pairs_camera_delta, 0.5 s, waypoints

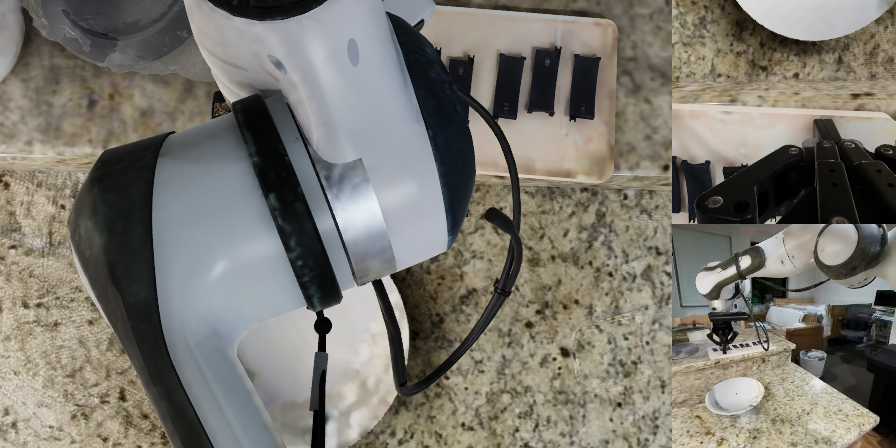R -25 -68 673, 1 12 99, -100 -4 1, 2. Camera 803, -1 -12 -99

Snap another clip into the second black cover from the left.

position x=+1 y=-25 z=-33 rotation rx=+0.1 ry=+0.1 rz=-1.0 grip=-1
